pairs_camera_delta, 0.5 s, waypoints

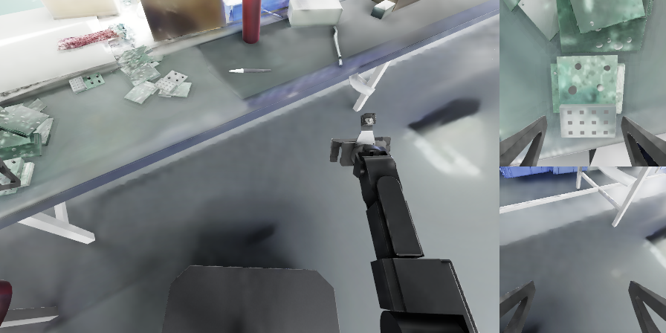R 298 -71 645, 11 -45 89, 99 -2 -14, 99. L -504 40 432, -9 28 96, 97 -21 15, 79. Base. Camera 437, 2 -50 -87

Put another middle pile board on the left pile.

R: position x=+0 y=+0 z=+0 grip=-1 | L: position x=+1 y=-13 z=-59 rotation rx=-0.6 ry=-0.9 rz=-0.1 grip=+1 | base forward=+0 left=+0 turn_left=+0.0
